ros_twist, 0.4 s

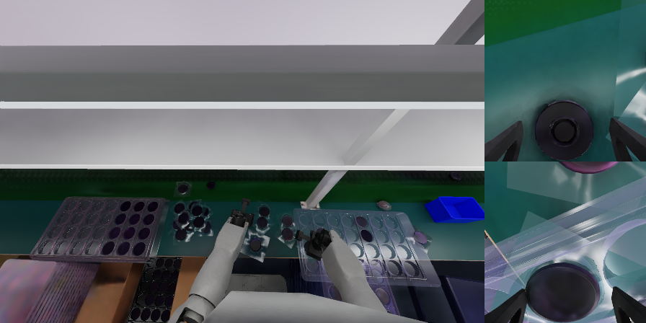R 304 -288 37, 1 2 -100, 91 -41 0, 74. L 454 65 30, 42 -11 -90, -25 -97 0, 75. Base. Camera 164 59 1012, 56 2 -83, 2 -100 -1

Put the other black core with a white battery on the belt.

right_twist: {linear: {x: -0.003, y: 0.008, z: 0.045}, angular: {x: -0.05, y: 0.06, z: -0.20}}
right_gripper: {position: 0.075}
left_twist: {linear: {x: -0.010, y: 0.005, z: -0.035}, angular: {x: -0.01, y: 0.02, z: -0.01}}
left_gripper: {position: 0.042}
cmd_vel: {linear: {x: 0.000, y: 0.000}, angular: {z: 0.000}}
